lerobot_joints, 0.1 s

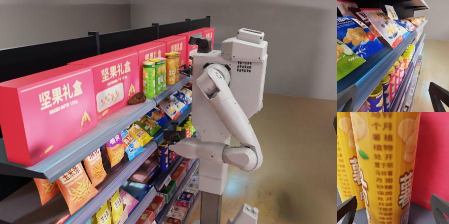R joints 33 -30 -48 143 -54 -33 35, 368 -331 683, 82 57 0, 57 -82 1, 89. L joints -46 25 0 -130 17 -7 52, 248 81 393, 38 -93 -1, -93 -38 1, 89. Camera -360 1677 1139, 35 -87 -34, -93 -38 0
{"right_j1.pos": 33.3, "right_j2.pos": -29.8, "right_j3.pos": -48.0, "right_j4.pos": 143.3, "right_j5.pos": -53.9, "right_j6.pos": -32.8, "right_j7.pos": 34.5, "right_grip.pos": 99, "left_j1.pos": -45.6, "left_j2.pos": 24.6, "left_j3.pos": -0.4, "left_j4.pos": -130.1, "left_j5.pos": 16.6, "left_j6.pos": -7.3, "left_j7.pos": 51.9, "left_grip.pos": 99}

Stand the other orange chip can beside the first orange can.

{"right_j1.pos": 35.9, "right_j2.pos": -27.8, "right_j3.pos": -51.3, "right_j4.pos": 143.3, "right_j5.pos": -54.5, "right_j6.pos": -31.7, "right_j7.pos": 38.5, "right_grip.pos": 100, "left_j1.pos": -45.6, "left_j2.pos": 24.6, "left_j3.pos": -0.4, "left_j4.pos": -130.1, "left_j5.pos": 16.6, "left_j6.pos": -7.3, "left_j7.pos": 51.9, "left_grip.pos": 100}
